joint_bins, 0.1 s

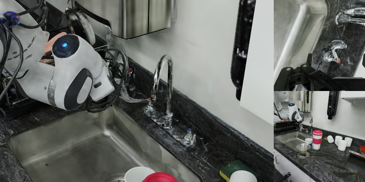R joints 10 23 13 -121 -5 186 85, 669 292 136, 59 32 -75, 65 36 66, 86. Camera 78 -637 830, 50 68 -53, 81 -59 0

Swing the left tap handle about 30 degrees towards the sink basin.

128 128 128 128 128 128 128 253
